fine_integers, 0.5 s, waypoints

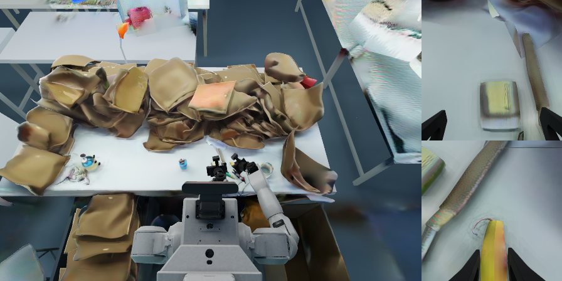R 578 -165 15, 46 47 -75, 73 -68 1, 26. L 542 -28 85, 73 16 -66, 22 -98 0, 87. Camera -84 -6 1497, 50 1 -86, 1 -100 0
57844,-16470,1456,-24867,-10909,-9394,2633,54170,-2838,8515,-27682,-3047,-12554,8727

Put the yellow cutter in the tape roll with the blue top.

57800,-16629,1263,-24940,-10938,-9308,1853,54302,-2485,8531,-27780,-3032,-12611,8764
